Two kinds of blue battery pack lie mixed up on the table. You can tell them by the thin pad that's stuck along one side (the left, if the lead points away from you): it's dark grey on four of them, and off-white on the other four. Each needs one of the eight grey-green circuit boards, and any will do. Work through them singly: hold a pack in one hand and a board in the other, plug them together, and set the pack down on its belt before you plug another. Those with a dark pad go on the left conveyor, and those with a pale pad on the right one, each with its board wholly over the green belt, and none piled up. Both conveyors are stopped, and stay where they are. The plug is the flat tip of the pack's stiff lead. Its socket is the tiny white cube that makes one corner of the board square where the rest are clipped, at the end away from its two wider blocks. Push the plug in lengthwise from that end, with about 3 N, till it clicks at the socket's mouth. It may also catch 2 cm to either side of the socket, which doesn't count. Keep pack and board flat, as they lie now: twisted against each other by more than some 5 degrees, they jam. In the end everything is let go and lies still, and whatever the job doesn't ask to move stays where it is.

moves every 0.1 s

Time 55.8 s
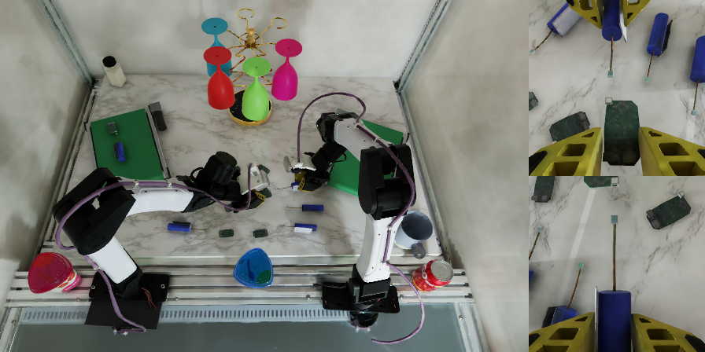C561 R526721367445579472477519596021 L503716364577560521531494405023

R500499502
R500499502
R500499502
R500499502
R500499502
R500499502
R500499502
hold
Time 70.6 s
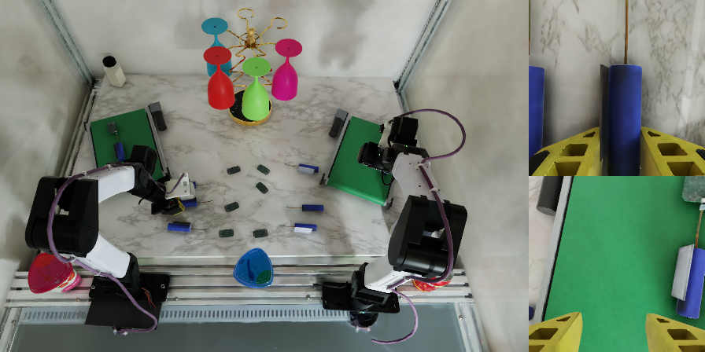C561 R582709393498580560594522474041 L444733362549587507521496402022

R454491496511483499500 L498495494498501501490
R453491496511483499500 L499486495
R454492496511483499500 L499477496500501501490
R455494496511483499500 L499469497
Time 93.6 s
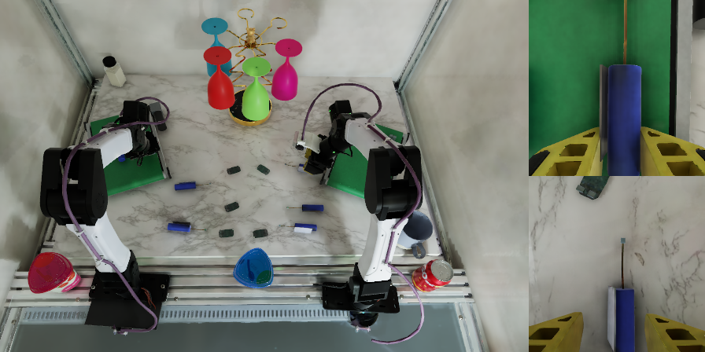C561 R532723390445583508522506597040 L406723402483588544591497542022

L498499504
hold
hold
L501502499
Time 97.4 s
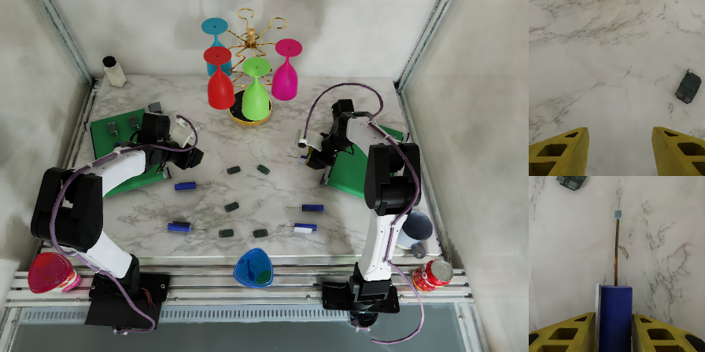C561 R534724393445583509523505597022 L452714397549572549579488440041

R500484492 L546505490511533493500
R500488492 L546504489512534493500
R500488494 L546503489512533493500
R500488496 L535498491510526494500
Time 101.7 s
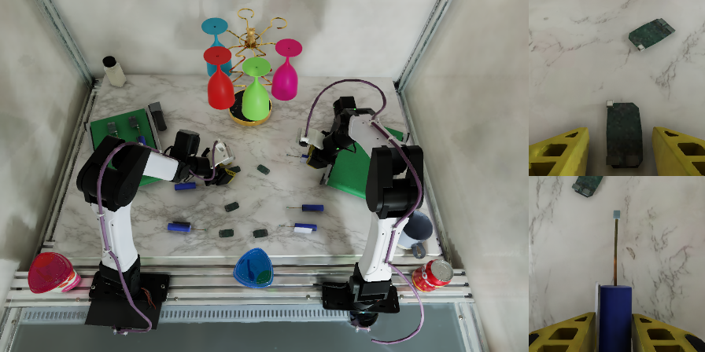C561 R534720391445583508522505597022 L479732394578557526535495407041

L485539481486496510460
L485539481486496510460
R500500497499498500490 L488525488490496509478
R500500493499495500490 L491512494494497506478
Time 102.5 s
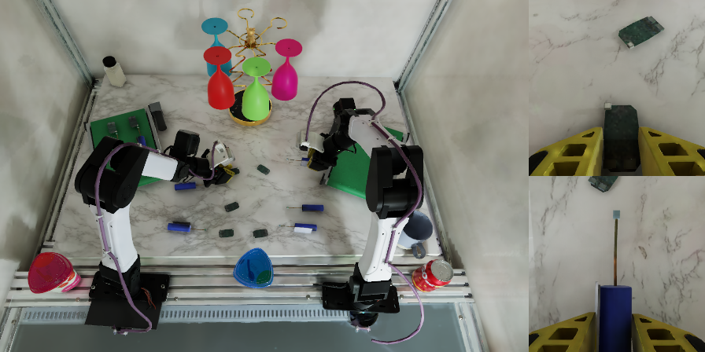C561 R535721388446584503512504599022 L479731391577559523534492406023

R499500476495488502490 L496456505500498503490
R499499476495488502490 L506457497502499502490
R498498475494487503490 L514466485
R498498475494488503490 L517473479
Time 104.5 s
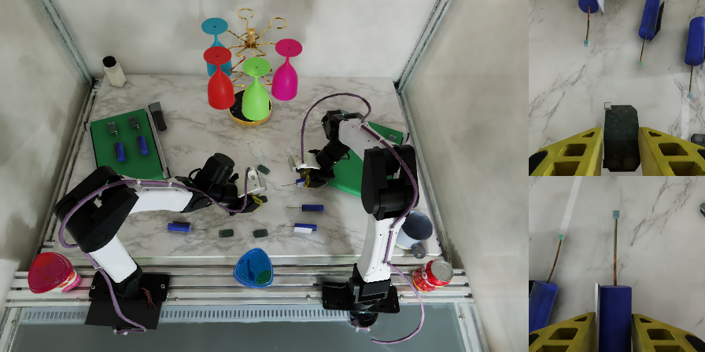C561 R531723371449583479477511597022 L501720362577562516526492404023

R491491489496500502490 L508485508504495497490
R492491490496500502490 L505484511504495497490
R494491491497501503490 L503484512503495497490
R494491491497500503490 L503485512503495497490
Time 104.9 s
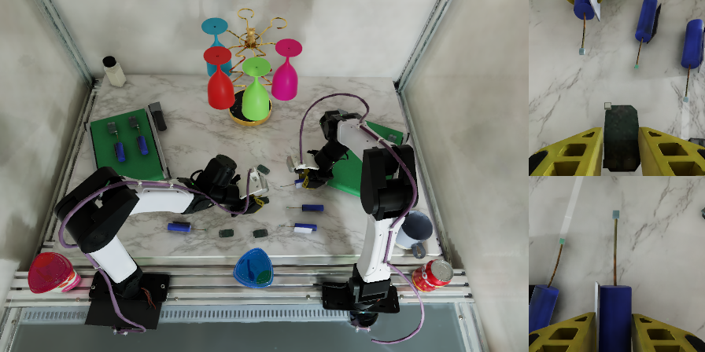C561 R530723370449583478477511597022 L503720361577562516526492404023

R494491491497500502490 L503485512503495497490
R494491493497500502490 L503485512503495497490
R495491493497500502490 L503485511503496497490
R497492494 L503486509503497497490
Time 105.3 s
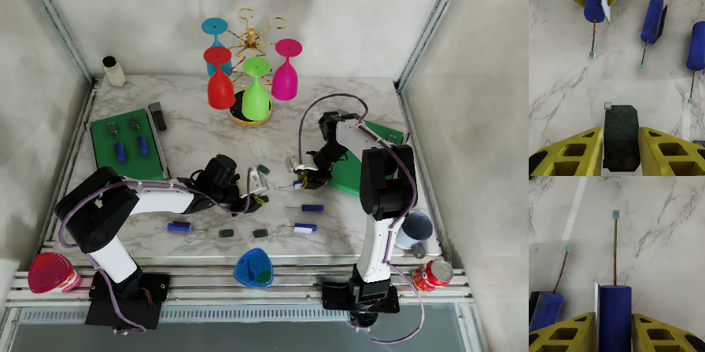C561 R529723369448582476477513596022 L502720362576562518529492405023

R499493496 L503486507503498497490
R500494498 L503488506503499497490
R500496500 L502491504
R500498501 L501496502
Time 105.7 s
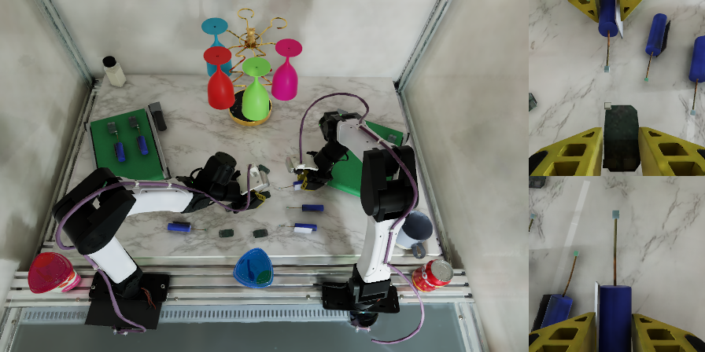C561 R529721368447581475477514596022 L503716363577560521530494405023

R500499502
R500500502
R500500503
R500500503
R500500503
R500500503
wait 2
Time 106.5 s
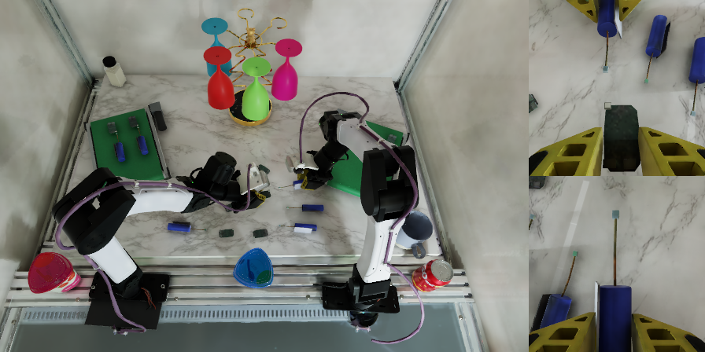C561 R528721368447581476477514596022 L504716363578559521530494405023

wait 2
R499501500
hold
R497501499
R496501498
R495501498
R495501498500499500490
R496501498
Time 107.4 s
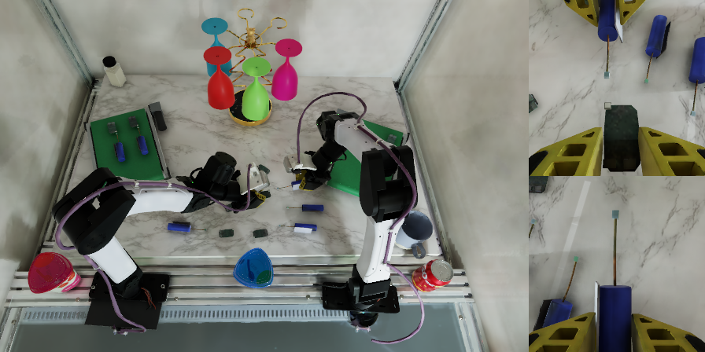C561 R527721368447581475476514596022 L504716363578559521530494405023

R498500499
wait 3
R496501498500499501490
R493501497500498501490
R492501496
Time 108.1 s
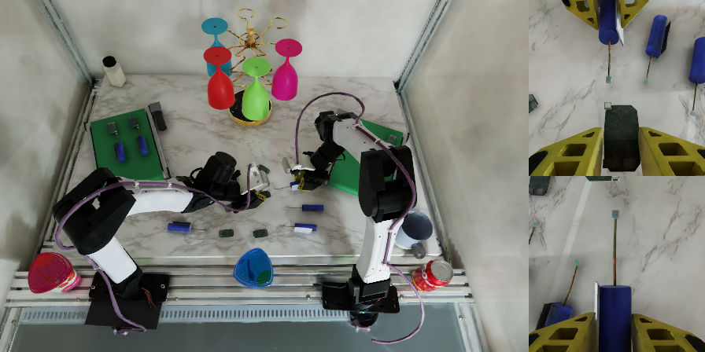C561 R526721367448581474475514596021 L504716363578559521530494405023

R491501496500497500490
R492501496
R493500496500498501490
R493500497500501501490 L500500500
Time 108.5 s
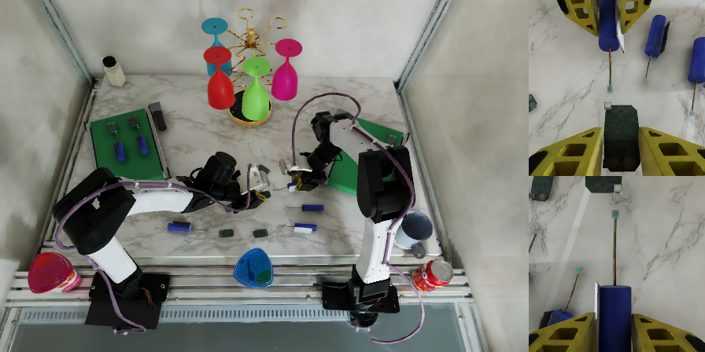C561 R524721366448581473474514595021 L504716363578560520530494405023

R491500497499503502490 L501498500
R492500497499503502490 L501498501
R494500497 L501497501
R495500497 L502497501
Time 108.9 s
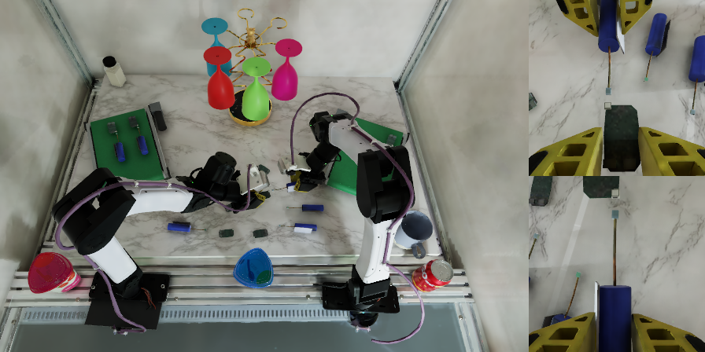C561 R524720366448581473476516596021 L503716363577560521530494405023

R495500497 L502497501
R494500497 L502497501
R494500497 L502498501
R495500498 L502497501
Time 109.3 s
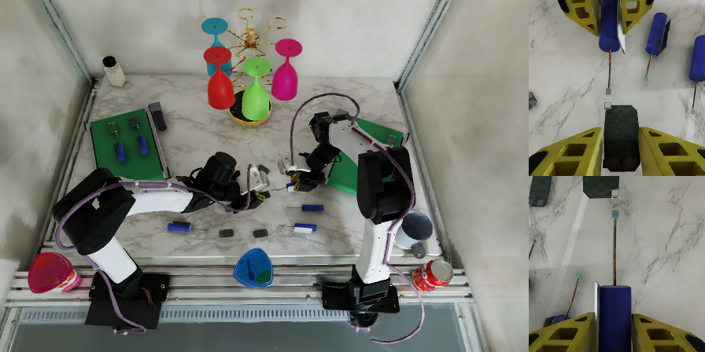C561 R523721366448581474476515596021 L503716363577560521530494405023

R495500498 L502497501
R495499499 L502497502
R496499499 L502496502
R496498499 L503496502
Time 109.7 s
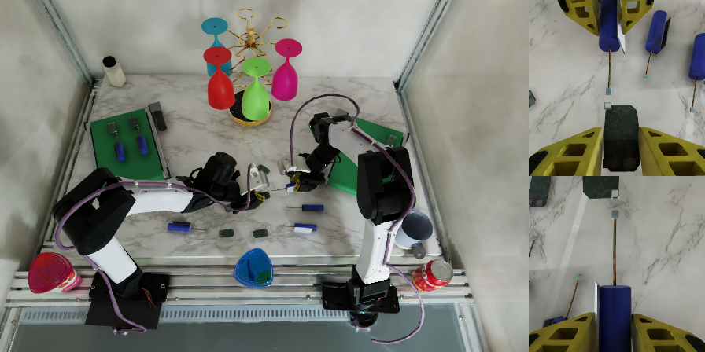C561 R523721366448581474476515596021 L503717363577561520530494405023

R496498499 L503496502
R497498499 L503496502
R497498499 L503496502
R497498499 L502496502
R497498499 L502496502
R492497497499499504490 L507490503504502496490
R486495495499499506490 L512483504506503493490
R480492492498498509490 L517476505507504491490
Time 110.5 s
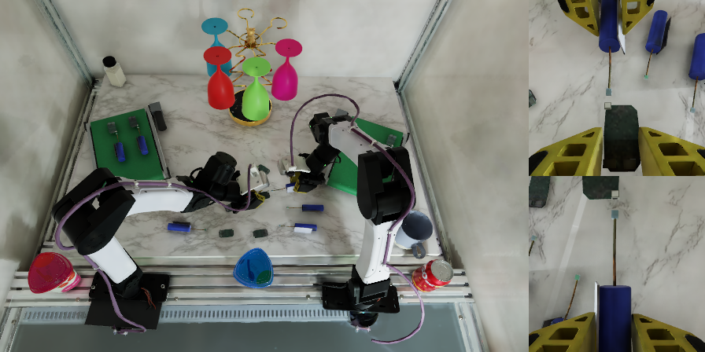C561 R523721366447581475476515596021 L503717363577561520530494405023

R476491491497498510490 L521471506509504489490
R475490490497498511490 L522469507510505488490
R472489489496497512490 L525465507511505486490
R469488488496497513490 L527462507511506485490
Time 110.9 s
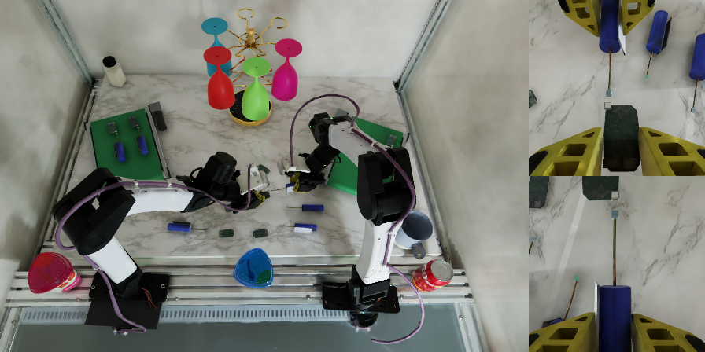C561 R523721366447581475477514596021 L503717363577561521530494405023

R467487487495497514490 L529459508512506484490
R466486487495496515490 L531457508513507483490
R464486486495496516490 L533455509513507482490
R463485485495496517490 L534452509514508482490
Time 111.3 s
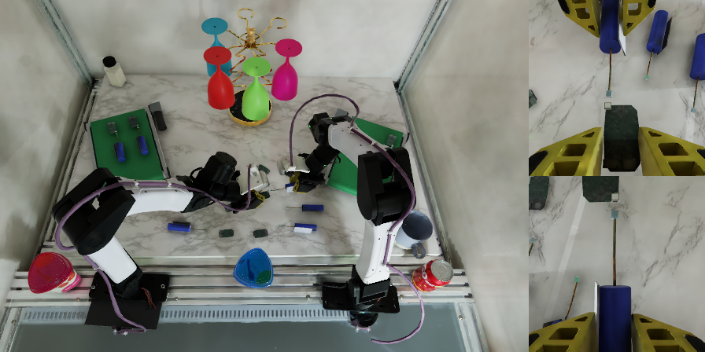C561 R523721366447581475477515596021 L503717363576561521531494405023

R461484485495495518490 L536449509515508481490
R460484485495495518490 L536449509515508480490
R461485485495495517490 L536450508514508480490
R463485485496495517490 L535451508514508480490
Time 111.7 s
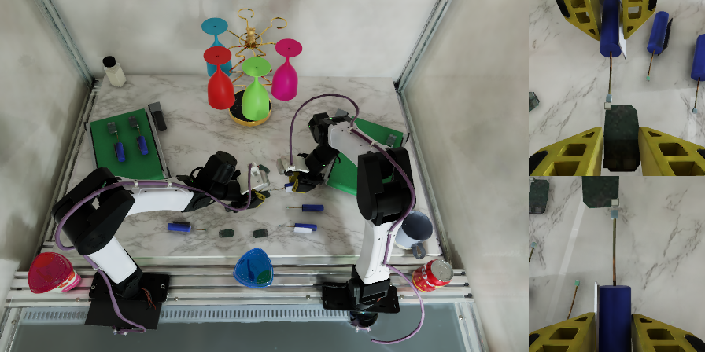C561 R522721366446580475478515596021 L503716364576561521530495405023

R463485485496495517490 L535451508514508480490
R463485485496494517490 L535451508514508480490
R463485485496495517490 L535451508514508480490
R463485485496495517490 L535451508514508480490
R463485485496495517490 L535451508514508480490
R463485485495495517490 L535451508514508480490
R473489489497496512490 L526463506510506485490
R484493493498497508490 L517476504507504490490
R491496496499497505490 L511484502504502493490
R501499499500498500490 L503497500501500497490
R511503503501499496490 L494509498497498502490
R512504504502499496490 L492511498497498502490
R511503503502499496490 L493510498497498502518
R511503503501499496490 L493510497497498502518
R511504503501499496490 L494510496497499502516
R513504504502499495490 L493512496496499503500
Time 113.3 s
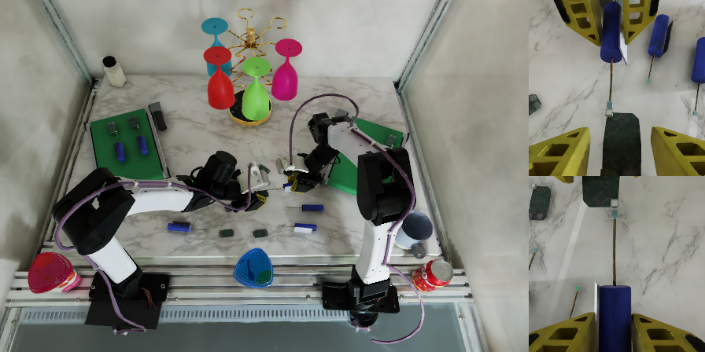C561 R521720365444579475478515596021 L503716364577560521530495405040

R515505504502499493490 L489505495496499503500
R516506504502499493490 L486498494496499503500
R523504506502499495490 L481485491496499503500
R530503507501498497490 L475477489496499504500
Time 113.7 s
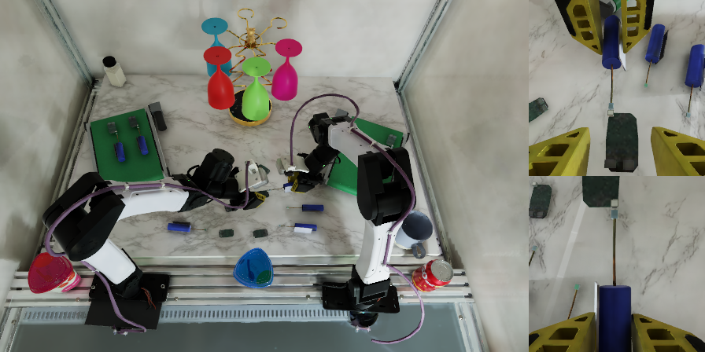C561 R522720366444579475476513596021 L502710363578558523530497405040

R534500508500505497490 L468489487495502507500
R534498508498511496490 L463506485494504510500
R528496508498515496490 L455524480492507515500
R524494506498518496490 L449532475492510518500
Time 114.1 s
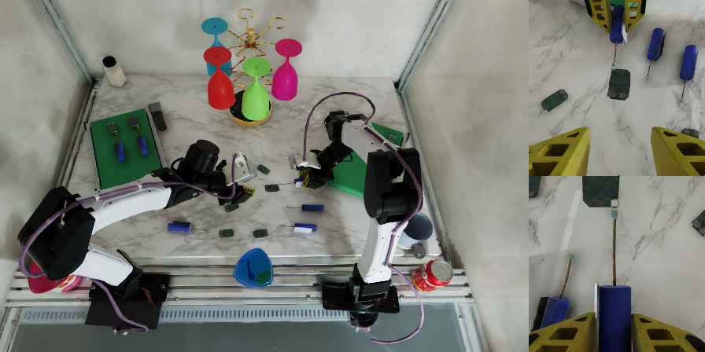C561 R530719369442579481485513598022 L493703363577560523530498405040

R520495505497518496490 L451531472492511517500
R519497507498519496490 L449531469492512517500
R518499510498520496490 L448533466491513517500
R518500510498521497490 L446534464491513517500
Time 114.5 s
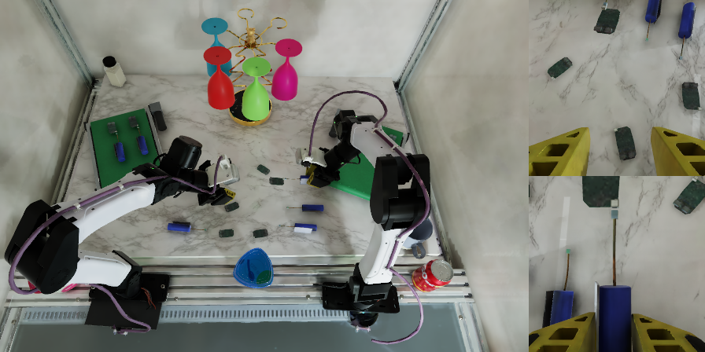C561 R533716371441580489501514599022 L481703361571567519524503403040

R518498512499522497490 L445534461490514517500
R518498513499522497490 L445534459489515517500
R518497514499522497490 L446534457488515517500
R518498514499522497490 L447532456488515516500
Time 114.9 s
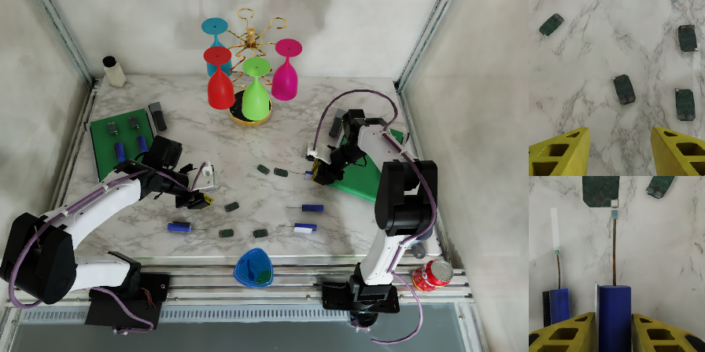C561 R536714374440580499519516597021 L467707358563576514515505401040

R519498514499523497490 L448528455488515515500
R519498514500522497490 L449525455488515514500
R521497516500525497490 L451528455488515513500
R524496518500528497490 L453531455488515512500
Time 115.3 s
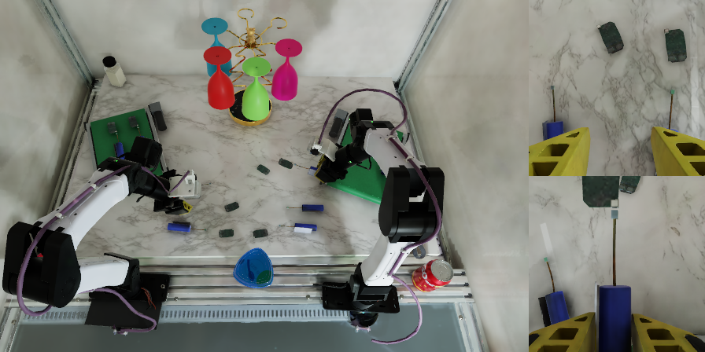C561 R539712377440579509537517591021 L453711355555583509506507400040

R521499516500522496490 L466527459488512509500
R523499518501524495490 L474531458487510508500
R525500519501526495490 L478534458486508506500
R530501520500530495490 L480534460485506506500
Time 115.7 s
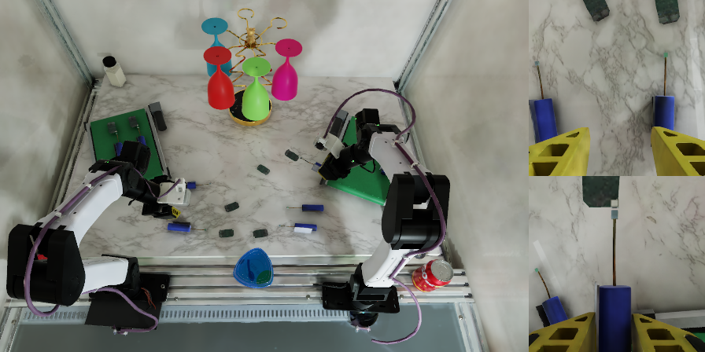C561 R541711379442580517551519584021 L447714352552585507500509400040

R533501523501532495490 L483530463485505505500
R535503525501532495490 L490524465485505504500
R536505525501533494490 L492522466485503503500
R537506526502533494490 L493520467484502503500
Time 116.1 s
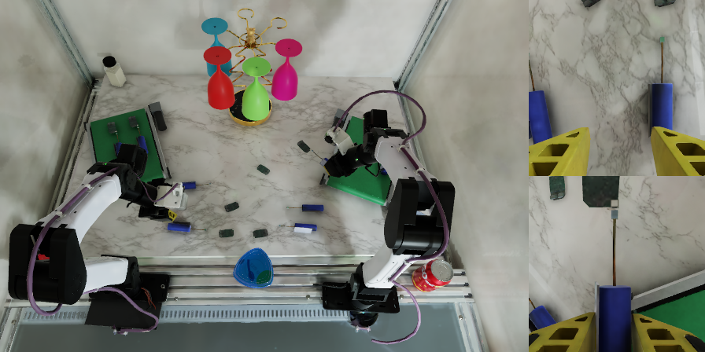C561 R548711384450581530574521564021 L444717351550586507497510401040

R538505526503534494490 L494520467484502502500
R539503526503534494490 L494519467484502502500
R540502527504534494490 L494519467484501502500
R541501528504535494490 L495515470486501502500
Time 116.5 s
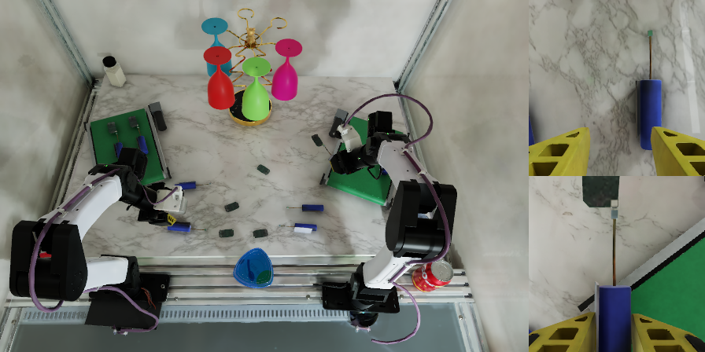C561 R555713389461583540588521542021 L443720348549587502496504400040

R541501527504535494490 L497508477489501502500
R542501527504535493490 L498503485492501501500
R543501527504535493490 L499502490495500500500
R544501526504536493490 L500501494
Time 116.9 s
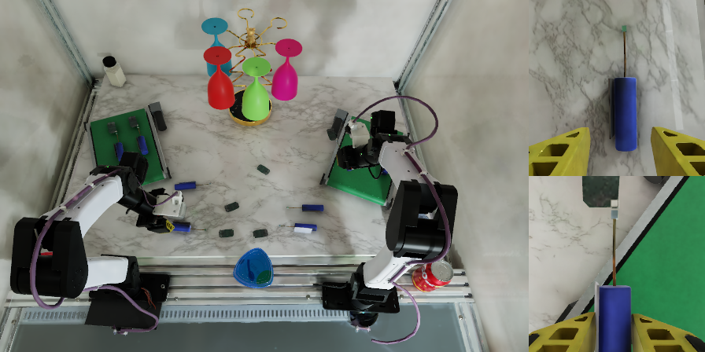C561 R563713393474584548597520517021 L443722344548587495495496400040

R544502526504536493490 L500500497
R545503526504536493490
R546504527504536493490
R546508528503537493490
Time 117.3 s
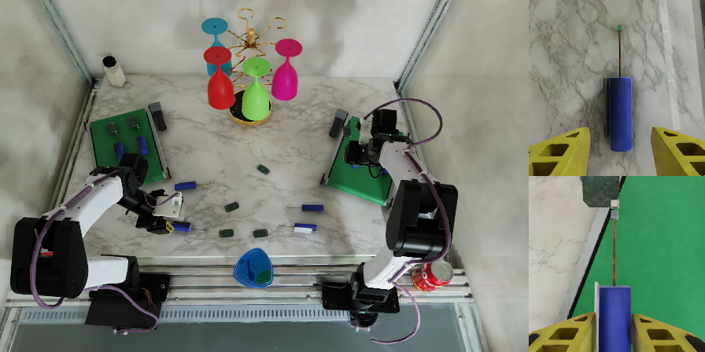C561 R570714397489585551598519490021 L443722343548587494495495400040

R546511529503536493490
R539506527505529493490
R534505526507523492490
R529505524507518492490 L501498501
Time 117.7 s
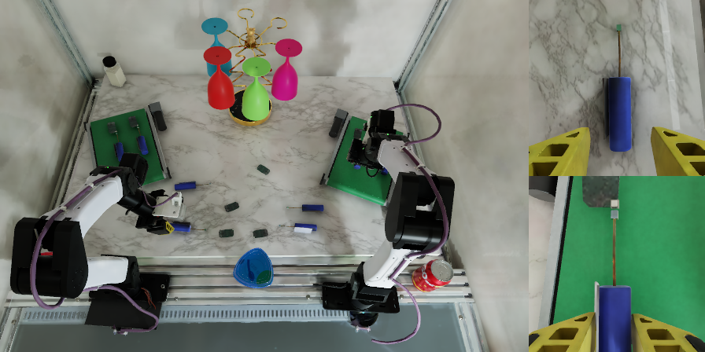C561 R576718399500587550594518470021 L443722343548587494495495400040

R527508522507516492490 L501499501
R524511519505514493490 L501499501
R523511517505513493490
R521513514504512493490
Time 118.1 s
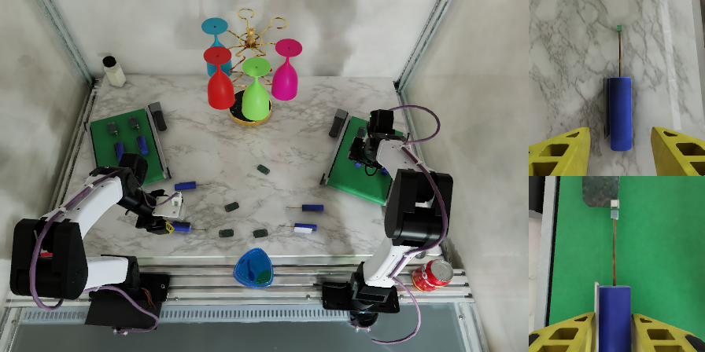C561 R577720401503586552591518464022 L443722343548587494495496400040

R520515513504511493490
R520517511503510492490
R520515510503510492490
R520512510503509492490
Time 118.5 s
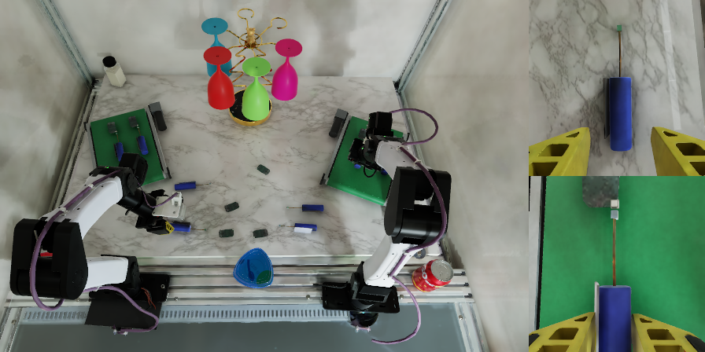C561 R578722401505586552590518461022 L443722343548587494495496400040

R519509510503508493490
R518508511503507493490
R518508510503507493490
R518508510503507493490
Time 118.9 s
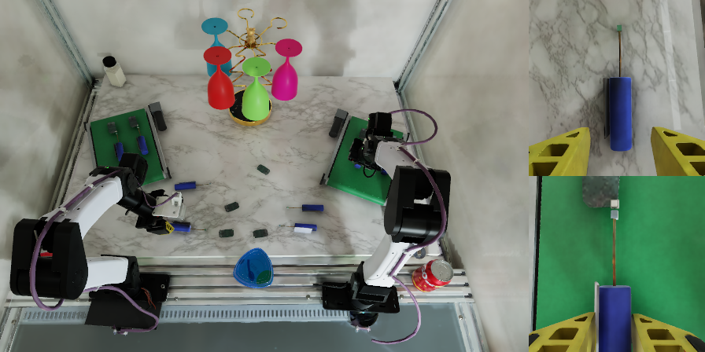C561 R579723402507585552590517460022 L443722343548587494495496400040

R516506508503507493490
R513502507503505494490
R509498505502504496490
R506497504502502497490
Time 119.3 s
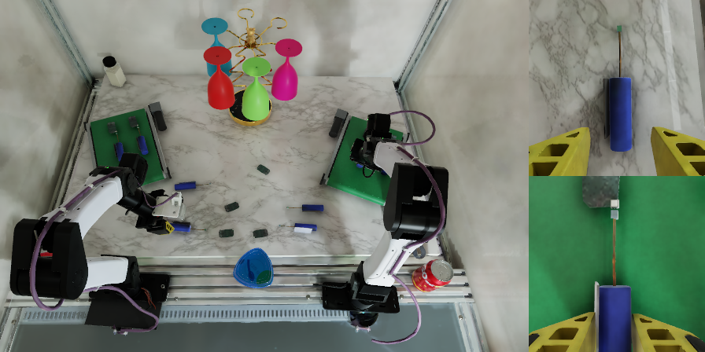C561 R582724404513584553589514456022 L443722343548587494495496400040

R502498502
hold
hold
hold
